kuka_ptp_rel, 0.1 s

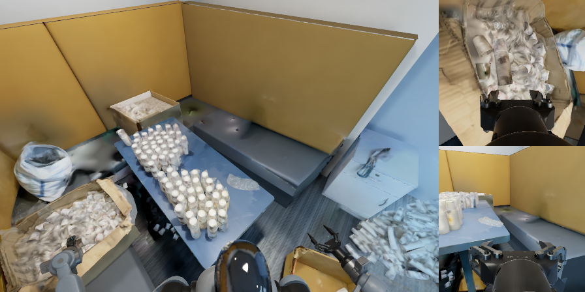R joints -94 71 101 116 27 -28 -75, 296 -457 141, 89 37 -28, 38 -92 0, 103. L joints 106 -37 -94 -86 -143 7 -56, 259 847 22, 45 48 -75, 73 28 62, 73. Camera -43 57 1143, 68 -1 -73, 0 -100 0

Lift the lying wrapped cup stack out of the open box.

L: PTP_REL {A1 -0.48, A2 0.55, A3 0.50, A4 1.09, A5 -0.35, A6 -0.58, A7 -0.32}
L: GRIP(72.5)
